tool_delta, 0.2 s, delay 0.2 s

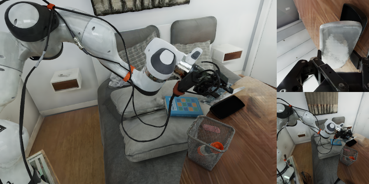R 308 358 534, 81 53 -26, -33 77 55, 62. Camera 404, -4 52 85, 100 7 0

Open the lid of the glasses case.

R506503509538521491460
